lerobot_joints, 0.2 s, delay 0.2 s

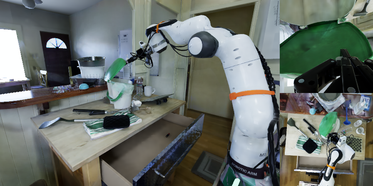R joints 2 22 -24 -78 69 111 -86, 779 -39 354, 56 65 -51, -75 66 2, 0. Camera -3 635 403, 66 -71 -26, -73 -68 0
{"j1.pos": 2.4, "j2.pos": 21.9, "j3.pos": -24.3, "j4.pos": -77.6, "j5.pos": 69.2, "j6.pos": 110.6, "j7.pos": -86.5, "grip.pos": 0}

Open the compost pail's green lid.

{"j1.pos": 6.0, "j2.pos": 25.3, "j3.pos": -23.1, "j4.pos": -69.4, "j5.pos": 65.6, "j6.pos": 113.9, "j7.pos": -78.5, "grip.pos": 1}
